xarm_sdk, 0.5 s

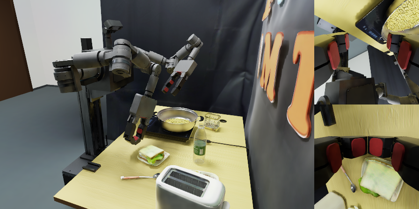R 284 -299 60, -20 -41 -89, 16 88 -44, 1. L 345 229 231, -37 -57 -73, 74 -66 15, 106. Camera 750 -1147 652, -32 88 -34, 94 34 0
right.set_servo_cartesian([284.1, -299.2, 60.0, -153.7, -6.3, 166.6])
right.set_gripper_position(12)
left.set_servo_cartesian([345.3, 228.8, 231.0, 168.6, 41.6, 40.6])
left.set_gripper_position(850)

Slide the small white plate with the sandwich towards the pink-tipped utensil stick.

right.set_servo_cartesian([281.9, -298.6, 66.8, -153.8, -6.4, 166.6])
right.set_gripper_position(0)
left.set_servo_cartesian([345.7, 231.1, 230.7, 168.4, 41.5, 40.3])
